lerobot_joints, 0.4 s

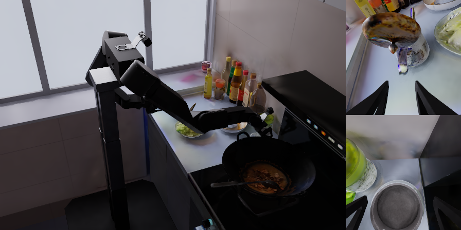R joints -46 9 29 -36 -29 -15 35, 793 -229 90, 67 -7 -74, -9 -100 2, 97. L joints -16 -38 -56 112 -3 56 -27, 357 208 89, 88 5 -47, -13 -93 -35, 39. Torso joints 12. Base. Camera -254 -1466 1246, 31 76 -56, 92 -38 0
{"right_j1.pos": -46.4, "right_j2.pos": 8.5, "right_j3.pos": 29.1, "right_j4.pos": -36.2, "right_j5.pos": -28.9, "right_j6.pos": -14.7, "right_j7.pos": 35.3, "right_grip.pos": 97, "left_j1.pos": -15.8, "left_j2.pos": -38.4, "left_j3.pos": -56.3, "left_j4.pos": 112.1, "left_j5.pos": -3.2, "left_j6.pos": 55.9, "left_j7.pos": -27.3, "left_grip.pos": 39, "t1.pos": 11.9, "forward.pos": 0.0, "left.pos": 0.0, "turn_left.pos": 0.0}

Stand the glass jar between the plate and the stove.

{"right_j1.pos": -47.2, "right_j2.pos": 8.1, "right_j3.pos": 29.0, "right_j4.pos": -33.0, "right_j5.pos": -29.0, "right_j6.pos": -13.9, "right_j7.pos": 33.9, "right_grip.pos": 98, "left_j1.pos": -15.8, "left_j2.pos": -38.4, "left_j3.pos": -56.3, "left_j4.pos": 112.1, "left_j5.pos": -3.2, "left_j6.pos": 55.9, "left_j7.pos": -27.3, "left_grip.pos": 40, "t1.pos": 11.9, "forward.pos": 0.0, "left.pos": 0.0, "turn_left.pos": 0.0}
